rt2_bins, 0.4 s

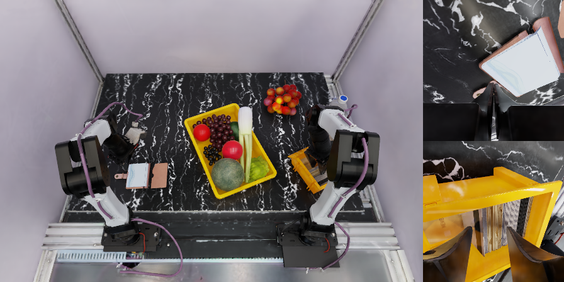R 235 -381 63, -27 -42 -87, -80 -40 44, 43. L 255 362 33, 1 -19 -98, -54 -83 15, 0. Camera -172 14 963, 50 1 -86, 0 -100 -1

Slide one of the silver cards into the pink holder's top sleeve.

0 131 129 131 127 129 128 185 128 128 128 128 128 128 255
